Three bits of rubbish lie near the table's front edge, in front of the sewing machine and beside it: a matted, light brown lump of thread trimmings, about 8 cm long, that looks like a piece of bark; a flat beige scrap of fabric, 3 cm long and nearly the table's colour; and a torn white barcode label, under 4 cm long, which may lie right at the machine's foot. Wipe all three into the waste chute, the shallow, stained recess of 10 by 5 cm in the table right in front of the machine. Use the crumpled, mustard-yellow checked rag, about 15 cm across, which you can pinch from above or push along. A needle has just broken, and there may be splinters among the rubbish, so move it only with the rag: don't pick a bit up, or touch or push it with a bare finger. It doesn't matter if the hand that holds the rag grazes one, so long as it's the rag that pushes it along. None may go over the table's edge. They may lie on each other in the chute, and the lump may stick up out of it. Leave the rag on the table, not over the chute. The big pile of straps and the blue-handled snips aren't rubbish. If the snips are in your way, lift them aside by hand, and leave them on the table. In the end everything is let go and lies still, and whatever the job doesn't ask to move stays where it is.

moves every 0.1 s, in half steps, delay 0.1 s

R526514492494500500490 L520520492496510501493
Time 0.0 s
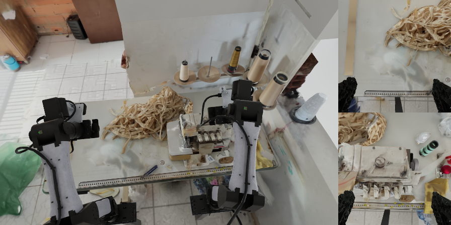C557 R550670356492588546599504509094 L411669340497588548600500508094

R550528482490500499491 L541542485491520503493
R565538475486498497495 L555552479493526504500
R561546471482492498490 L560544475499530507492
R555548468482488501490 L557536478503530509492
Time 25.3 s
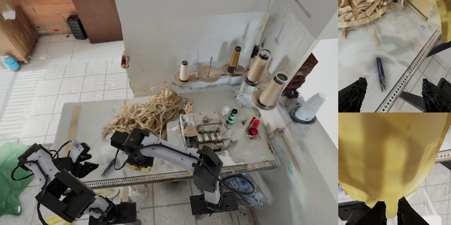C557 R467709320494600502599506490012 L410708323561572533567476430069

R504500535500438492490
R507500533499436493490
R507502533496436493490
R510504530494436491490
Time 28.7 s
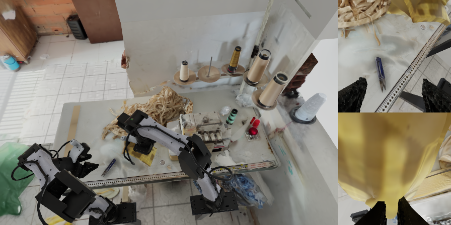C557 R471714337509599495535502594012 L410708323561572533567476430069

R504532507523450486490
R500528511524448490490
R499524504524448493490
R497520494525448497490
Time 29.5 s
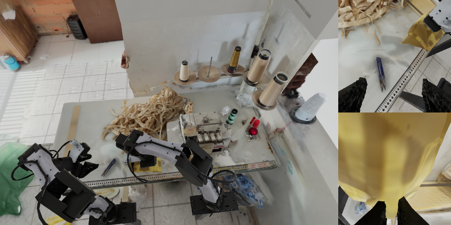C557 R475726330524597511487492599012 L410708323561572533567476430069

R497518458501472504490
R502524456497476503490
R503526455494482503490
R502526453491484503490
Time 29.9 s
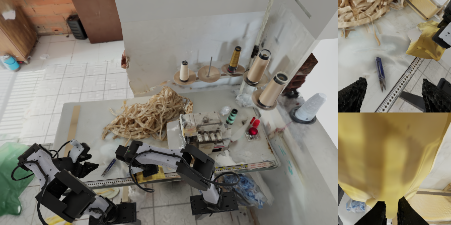C557 R477731322527596512472495596012 L410708323561572533567476430069

R497518463491488506490
R497516466491490506490
R499518470493492504490
R500520469494492503490
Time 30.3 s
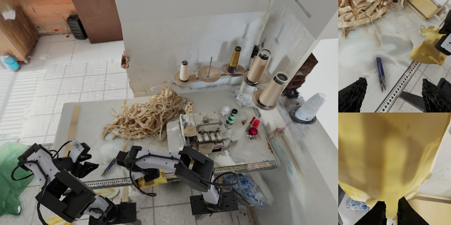C557 R478733318528596510468499595012 L410708323561572533567476430069

R500520472496494504490
R503520475496494504490
R504520479497496503490
R504518479
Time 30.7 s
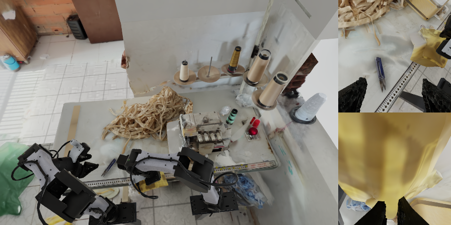C557 R479736315529595508466502594012 L410708323561572533567476430069

R504518479499496501490
R504518479
R503512483
R501512487
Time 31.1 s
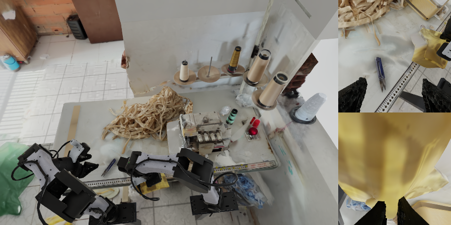C557 R479737313530595508465503594012 L410708323561572533567476430069

R500510489
R500508489
R500508489
R500508489
R500506489
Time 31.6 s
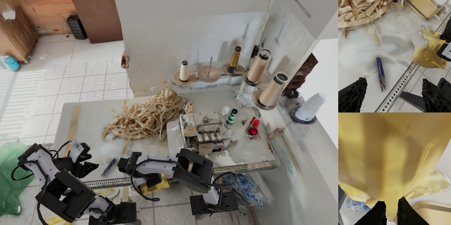C557 R480738313530595508464503593012 L410708323561572533567476430069

R497500494
R497498497
R496496499
R497496500
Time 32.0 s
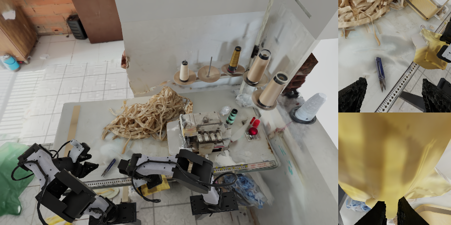C557 R480739312530595508464503593012 L410708323561572533567476430069

R497496500
R497496500
R497496500
hold
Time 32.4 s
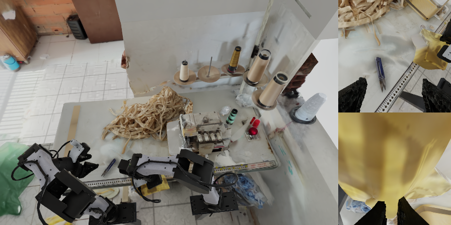C557 R479739312528596508464503593012 L410708323561572533567476430069

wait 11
R518500502
R534500503
R549502505
R554506506
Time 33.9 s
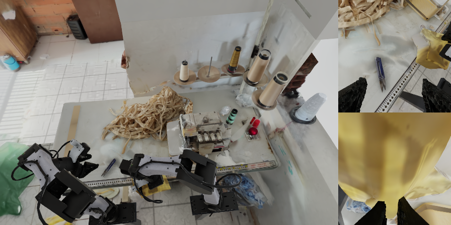C557 R483738311528596508464503593012 L410708323561572533567476430069

R552510510500496500490
R552510513
R551510514500492500490
R549508516500490500490
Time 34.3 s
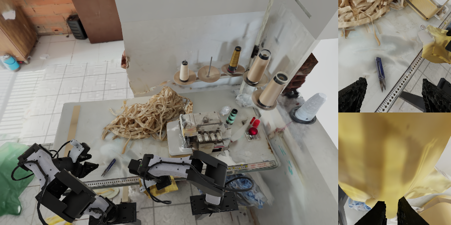C557 R492738311528596507465503594012 L410708323561572533567476430069

R549508516500488500490
R551508517501488499490
R551508517501486499490
R554508517503486497490
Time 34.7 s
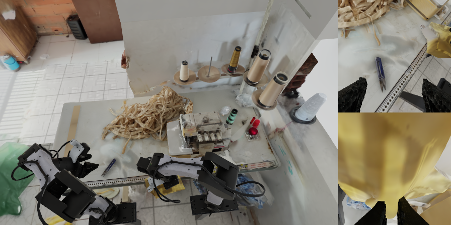C557 R499738311526596507462504593012 L410708323561572533567476430069

R555508519503484497490
R555508519503484497490
R555508519503484497490
R555508519504484496490
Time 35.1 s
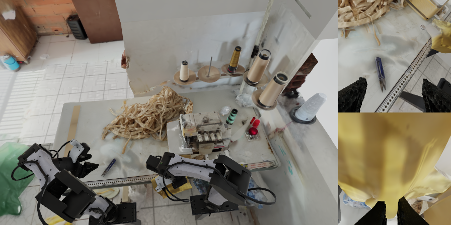C557 R506738311525597507459504591012 L410708323561572533567476430069

R552508519504484496490
R545508517503484494490
R540508517503486494490
R528508514503488494490
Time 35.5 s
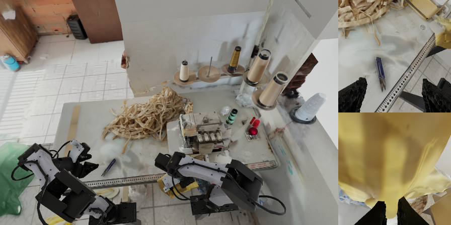C557 R514738313524597509454503589012 L410708323561572533567476430069

R527508513503490494490
R524506513503492494490
R527508513503492494490
R528508511503494494490
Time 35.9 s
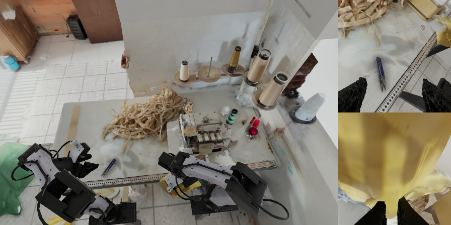C557 R516737313524597510453502588012 L410708323561572533567476430069

R530508510501492493490
R525508511501494493490
R520508511501494493490
R517508509501494493490
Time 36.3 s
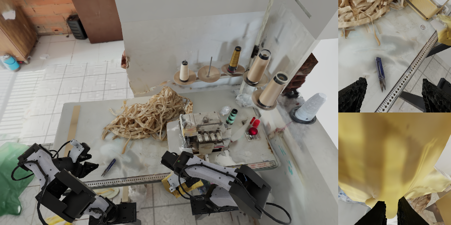C557 R518738313523597510452502588012 L410708323561572533567476430069

R514506509501494493490
R514506509503496494490
R514508509503496494490
R510506507501498496490
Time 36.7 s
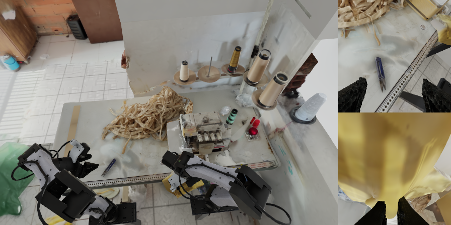C557 R520738314525596511451503587012 L410708323561572533567476430069

R504504507
R500502506
hold
hold
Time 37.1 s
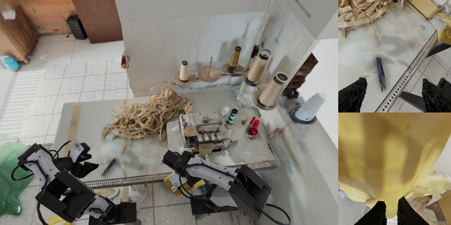C557 R520738315525596512450502586012 L410708323561572533567476430069

hold
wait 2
R486500486499516499490
R472500472497532500490
R458498466499546501490
